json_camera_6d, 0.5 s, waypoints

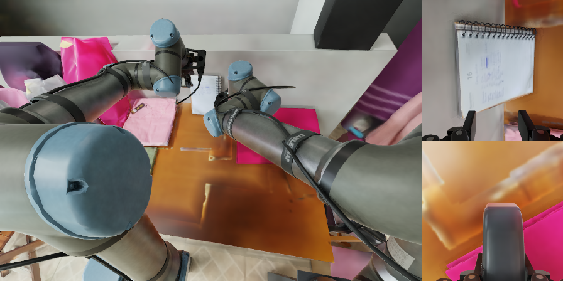R 115 -42 807, 8 55 83, 58 -71 41, 37. L -88 -269 792, 14 8 99, -10 99 -6, 47. Camera 760, -8 -55 -83
{"right": {"position": [0.115, -0.042, 0.807], "rotation": [-0.814, -0.446, 0.372, 0.575, -0.707, 0.412], "gripper": 0.037}, "left": {"position": [-0.088, -0.269, 0.792], "rotation": [0.985, 0.087, -0.151, -0.098, 0.993, -0.062], "gripper": 0.047}}

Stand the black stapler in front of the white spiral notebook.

{"right": {"position": [-0.036, -0.140, 0.901], "rotation": [-0.987, -0.078, 0.144, 0.143, -0.835, 0.531], "gripper": 0.000}, "left": {"position": [-0.260, -0.185, 0.717], "rotation": [0.985, 0.086, -0.152, -0.144, 0.891, -0.430], "gripper": 0.048}}
